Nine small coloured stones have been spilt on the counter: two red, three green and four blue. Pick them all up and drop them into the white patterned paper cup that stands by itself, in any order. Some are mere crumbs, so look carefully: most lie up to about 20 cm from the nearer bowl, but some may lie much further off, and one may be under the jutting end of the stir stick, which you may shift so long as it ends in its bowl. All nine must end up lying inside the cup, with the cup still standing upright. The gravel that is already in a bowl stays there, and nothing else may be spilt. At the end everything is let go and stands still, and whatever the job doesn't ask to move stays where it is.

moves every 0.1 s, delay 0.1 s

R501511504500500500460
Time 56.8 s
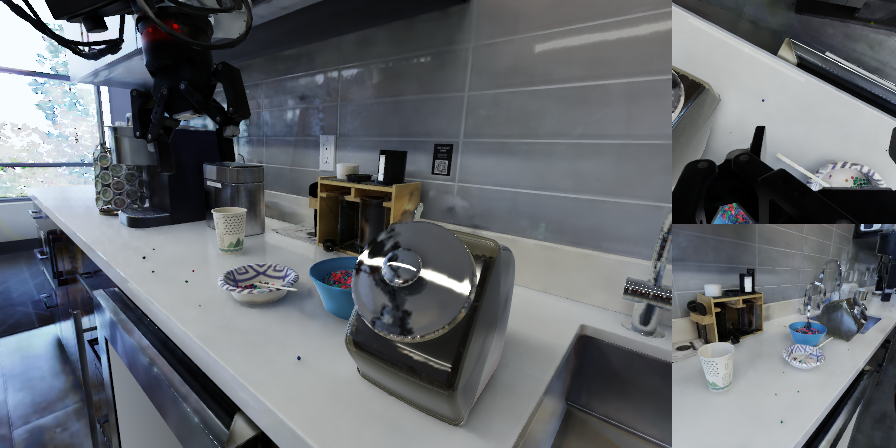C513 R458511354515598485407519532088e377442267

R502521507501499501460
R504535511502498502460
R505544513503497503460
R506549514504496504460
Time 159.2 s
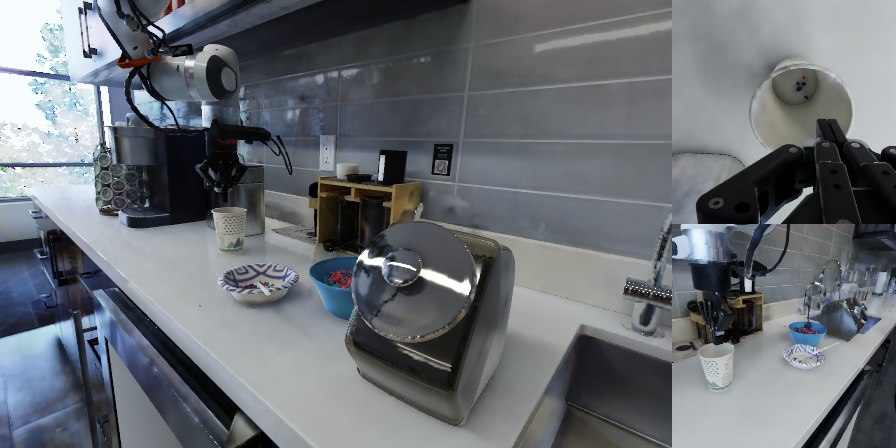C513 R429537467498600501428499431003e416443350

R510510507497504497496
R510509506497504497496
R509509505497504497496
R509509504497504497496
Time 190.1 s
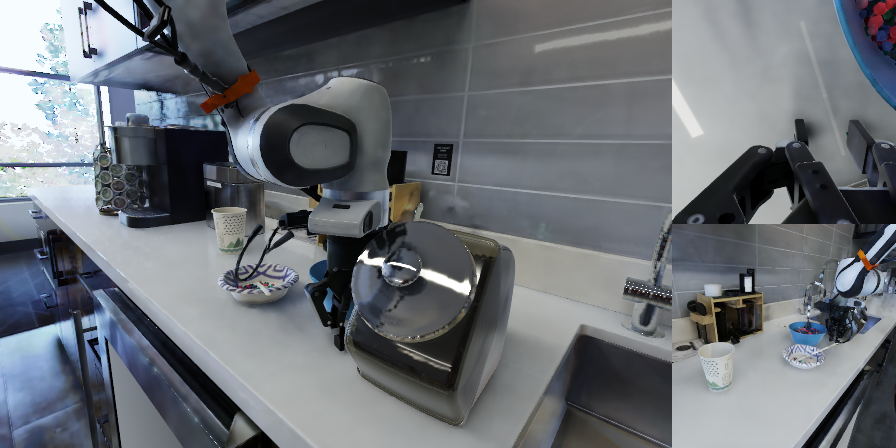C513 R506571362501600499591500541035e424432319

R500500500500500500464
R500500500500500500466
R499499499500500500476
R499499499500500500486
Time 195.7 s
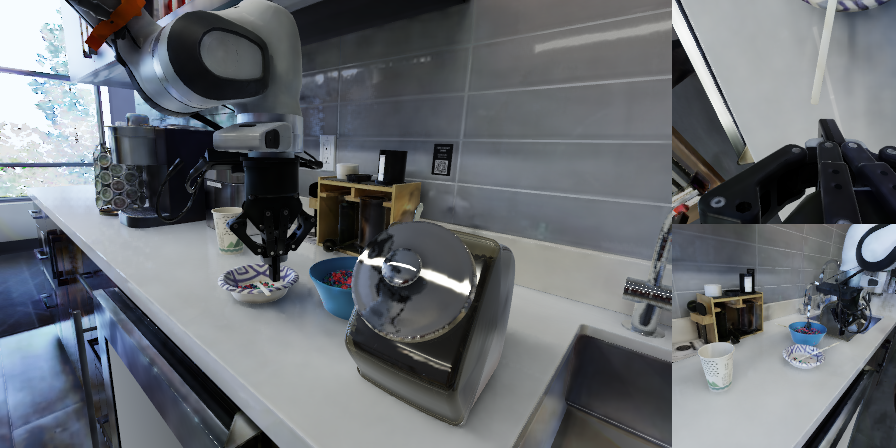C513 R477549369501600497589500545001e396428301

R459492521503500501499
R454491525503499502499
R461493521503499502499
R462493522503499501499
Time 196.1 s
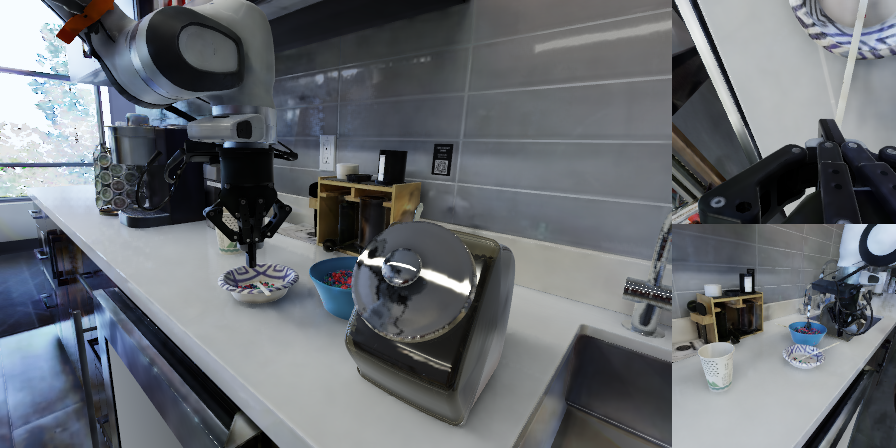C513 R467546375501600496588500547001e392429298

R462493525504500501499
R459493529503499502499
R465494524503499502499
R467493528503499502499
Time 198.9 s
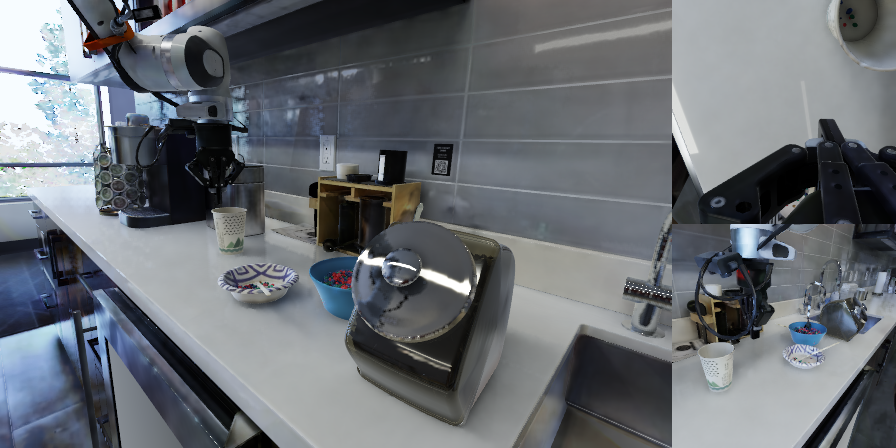C513 R433535445502600500582498557001e411433332

R495509544
R495509542
R495509538499499502499
R495509533
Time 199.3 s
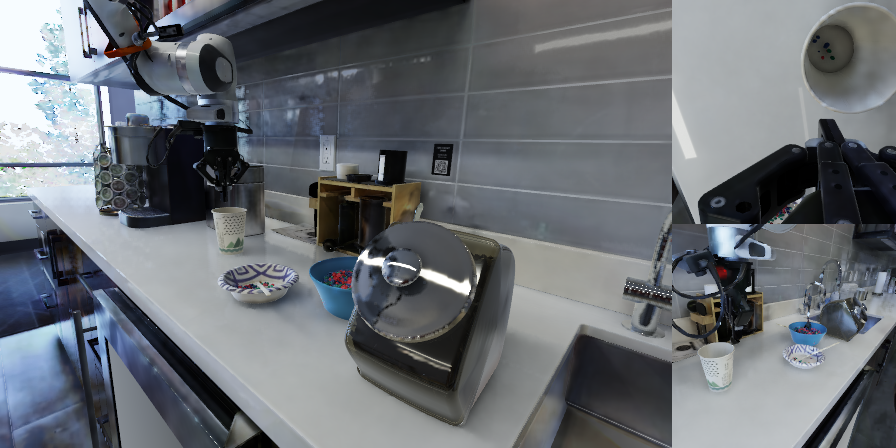C513 R433535457501600500581499558001e416437341

R496509528
R496510524
R496511520
R496512517
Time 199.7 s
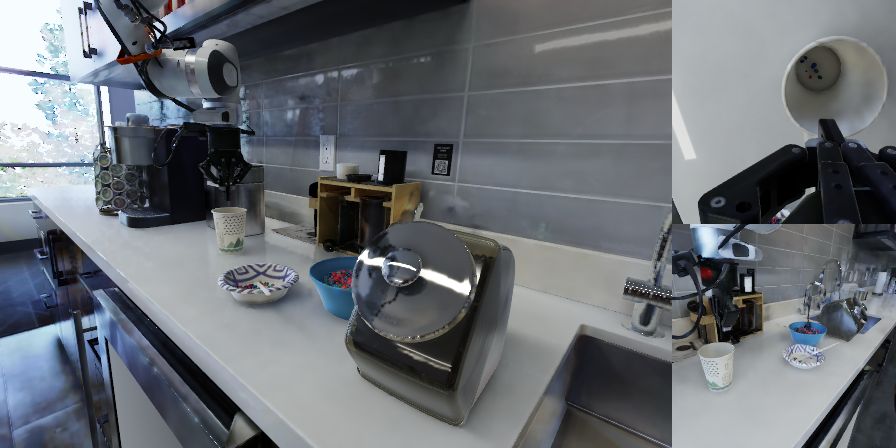C513 R433536463500600500581500558001e418441347

R496513515
R497513514
R497513513
R497511511
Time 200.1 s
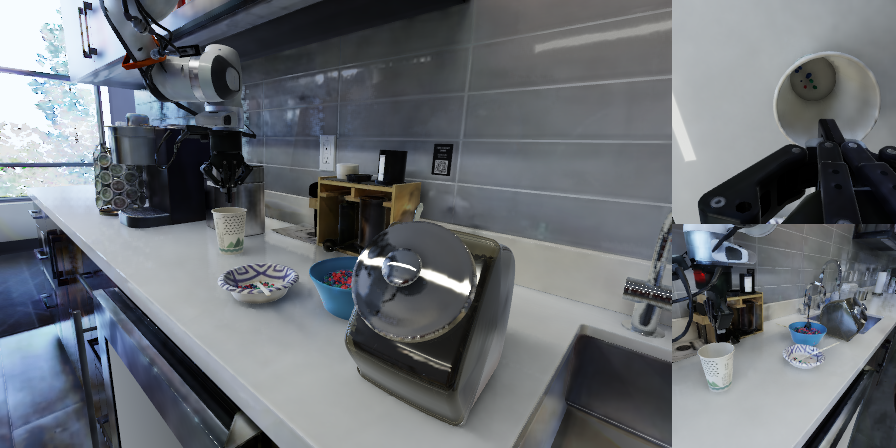C513 R433538466500600500581500559001e419443350

R497509508
R497508506
R497507505
R497507505
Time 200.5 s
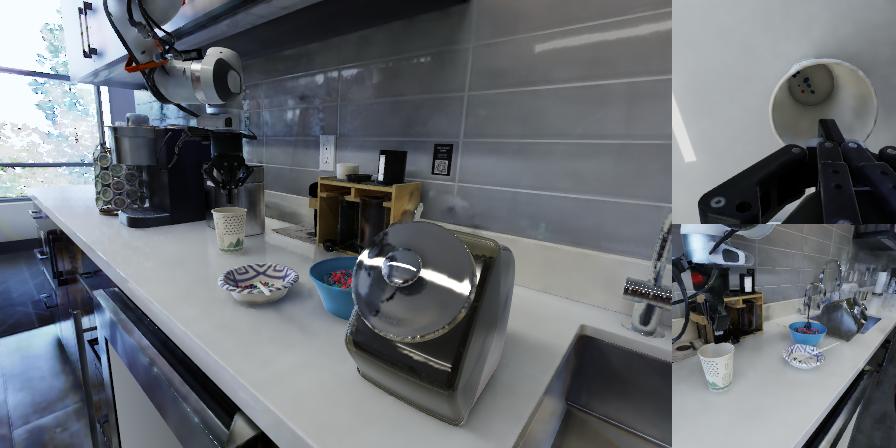C513 R433538467499600500581501558001e420444351

R497507505
R497507504
R498505503
R499502502
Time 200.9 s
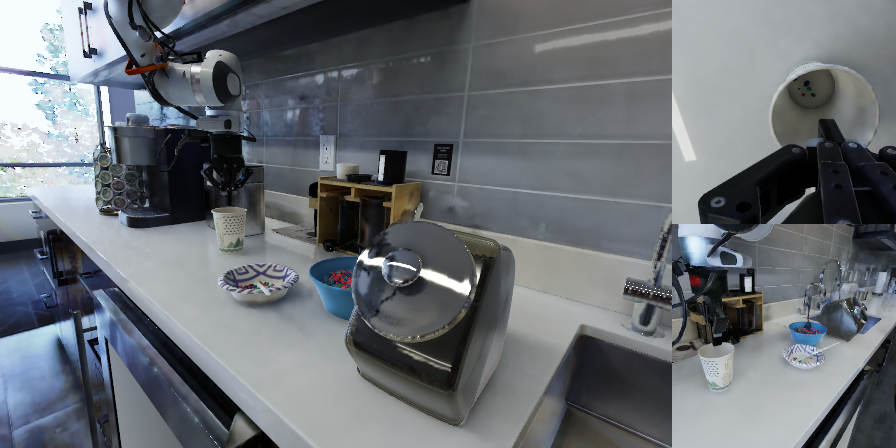C513 R432540468500600499581501559001e419445352

hold
hold
hold
hold
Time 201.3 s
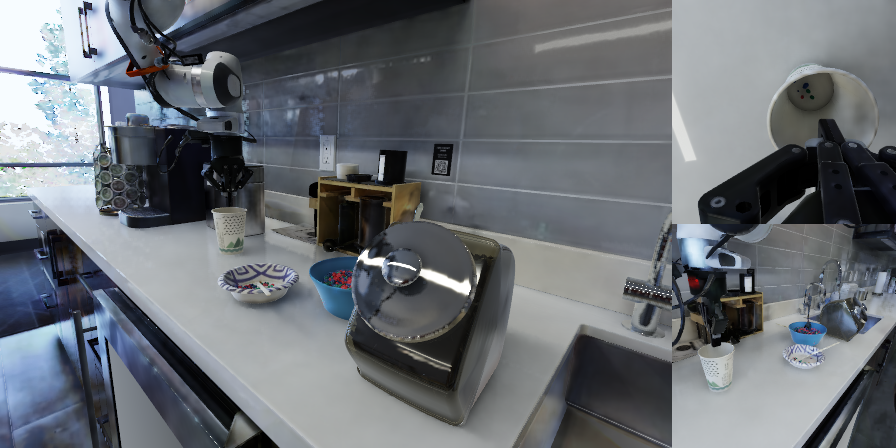C513 R432540469500600499581501559001e419446353

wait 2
R499511499
R498522499
R498525499
R499523500
R500516500502500499514
R500509500502500499512
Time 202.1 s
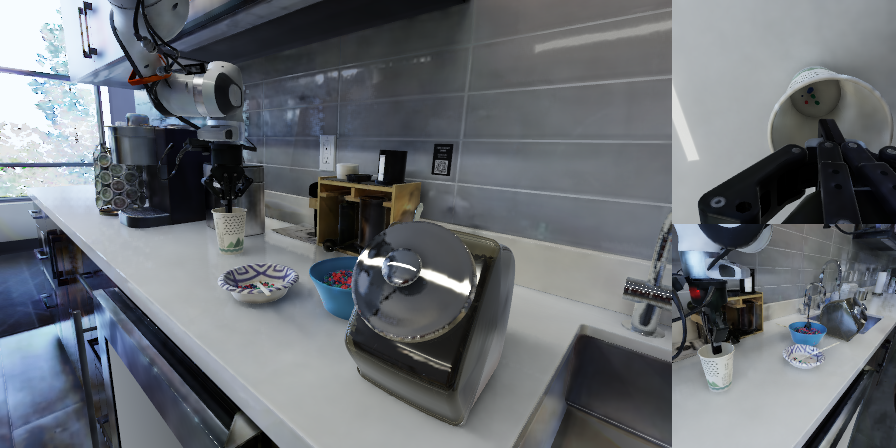C513 R432545468499600498581502558001e420447354

R500504500502500499524
R500501500502500499515
R500486500502500499513
R501471500502500499505
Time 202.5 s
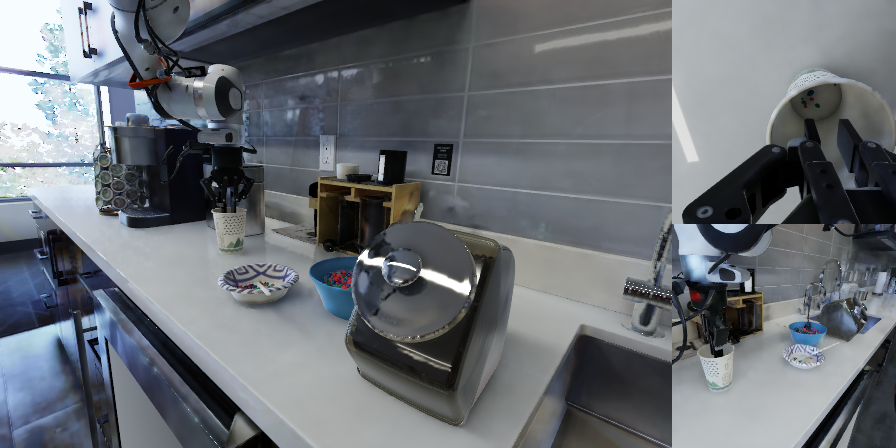C513 R432547469498600499581502558024e420447354

R505459497
R508452491
R518455483
R526460478
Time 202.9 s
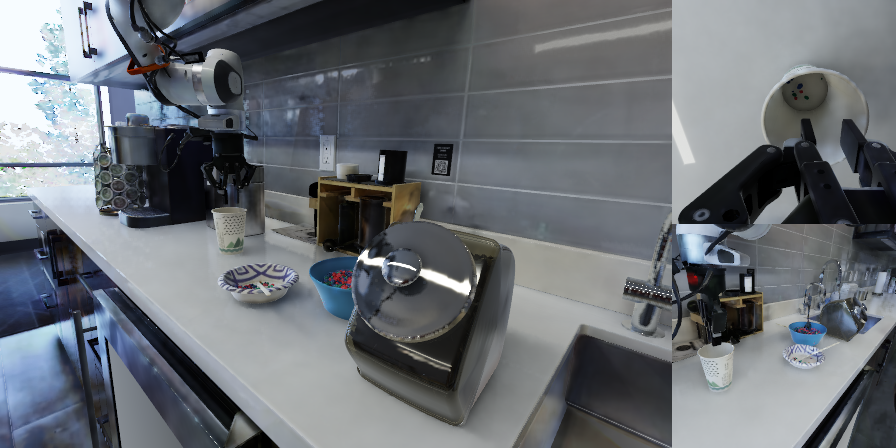C513 R434537469500600501582500558026e419445352

R522474480
R514486485499497501500
R504495490499497501500
R498499492499497501500
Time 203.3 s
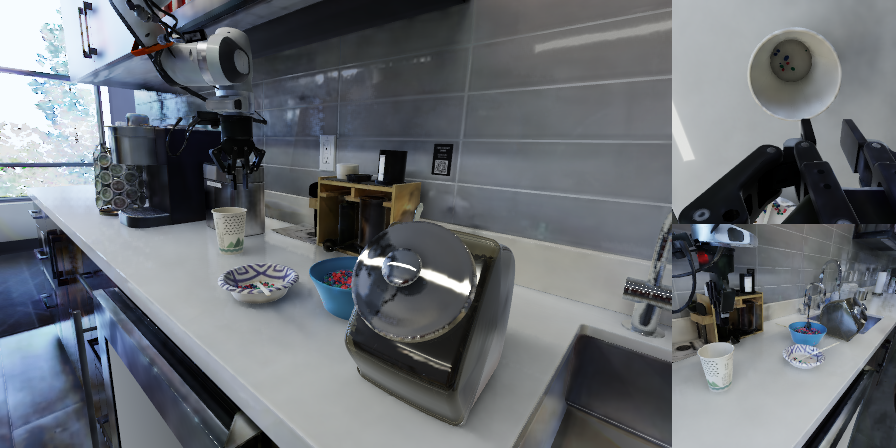C513 R440529466501600501582499557026e419442348

R498500493499497501500
R498500493499497501500
R498500493
R498499494
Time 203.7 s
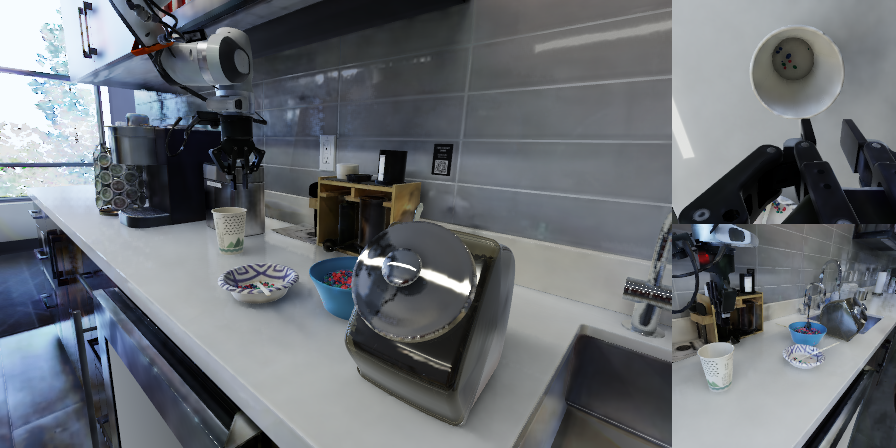C513 R440529465500600500581500558026e419442348

R499499495
R500499496
R501499497
hold
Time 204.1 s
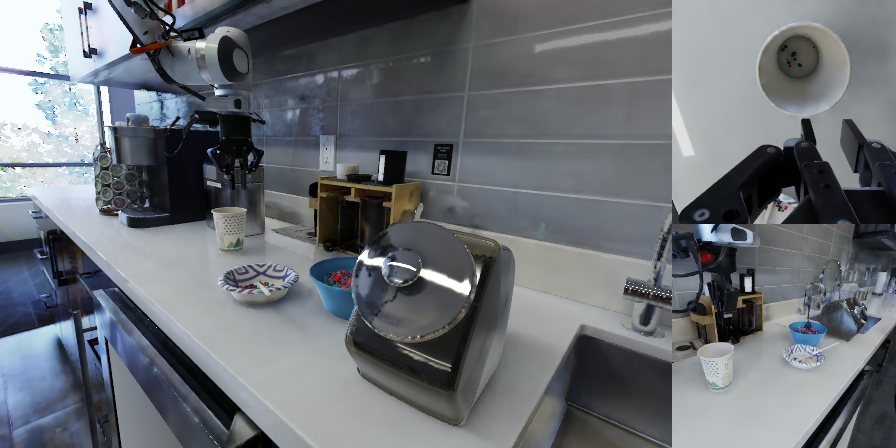C513 R439529464500600500581500559026e418442348

hold
hold
R500501502
R499500502
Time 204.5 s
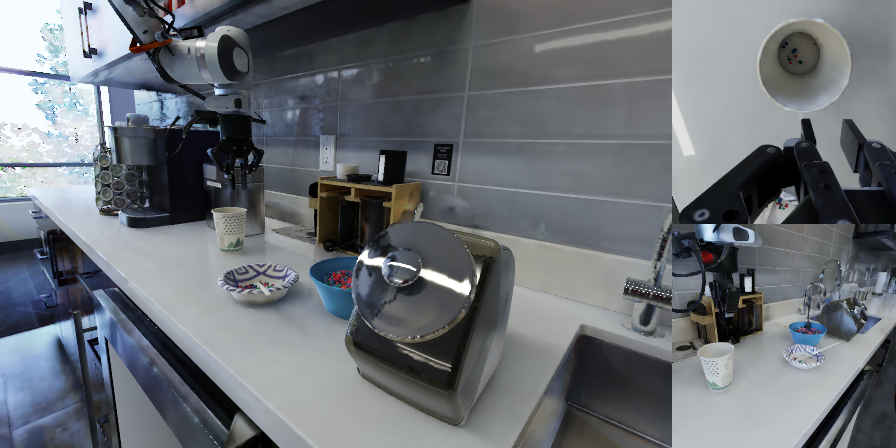C513 R440529463500600500581500559026e418441347

R499500502
R499500502
R500500502
R500500502
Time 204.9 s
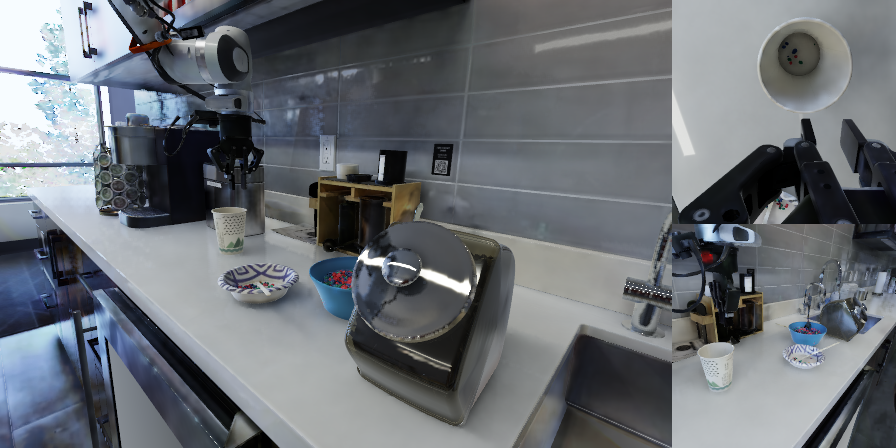C513 R440529463500600500581500559026e418441347

R500500502
R500500502
R500500502
R501500502
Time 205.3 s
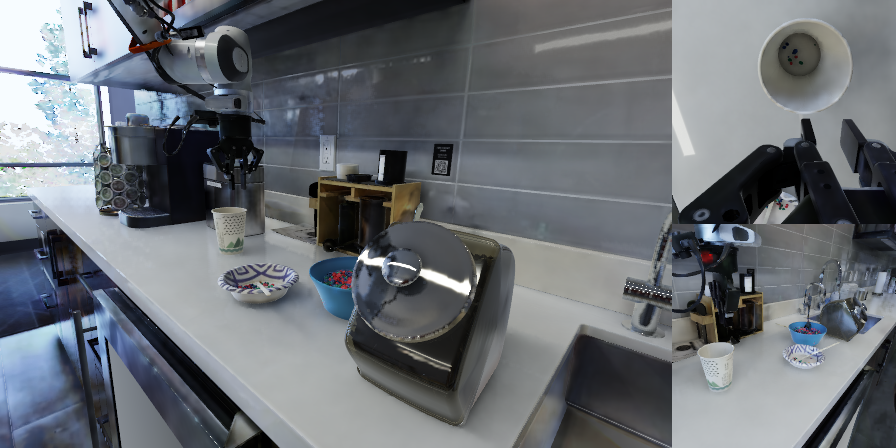C513 R439529464500600500581500559026e418441347

R501500502
R501500502
R500500502
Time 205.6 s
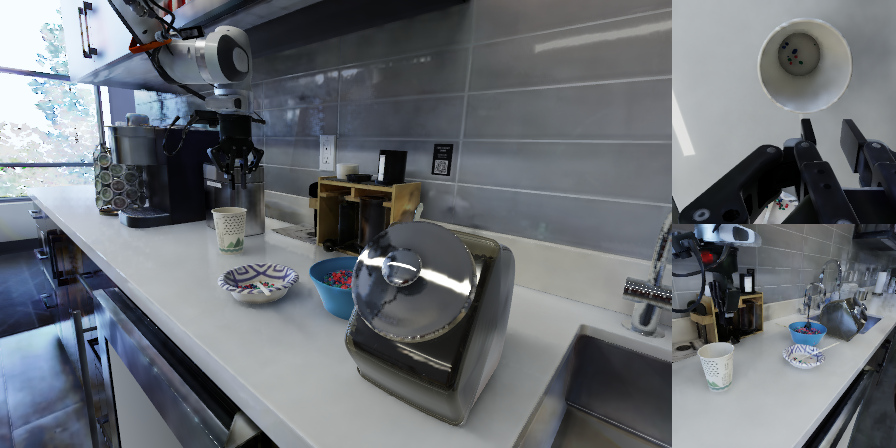C513 R440529463500600500581500559026e418441347

R500500502
R500500502
R500501502
done
